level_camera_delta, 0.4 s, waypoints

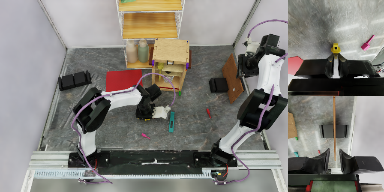R 463 772 559, 0 88 48, 100 0 1, 34. L -33 940 406, 16 98 -6, -17 -4 -99, 8. Camera 955, -2 87 50, 100 3 0

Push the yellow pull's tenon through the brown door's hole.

R500500500500500500500 L496497507504462501492
